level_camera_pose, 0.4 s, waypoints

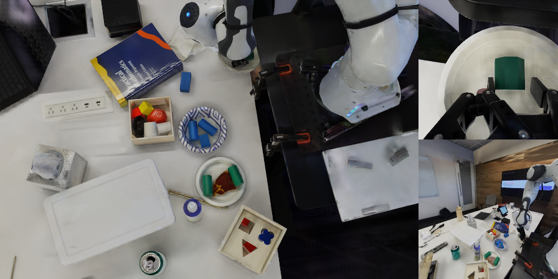R 111 1343 671, 48 87 10, 28 -4 -96, 52. Camera 1379, 0 96 28, 100 0 0
R528836418548587510528496404052

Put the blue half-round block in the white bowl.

R520817410548588497501496400052
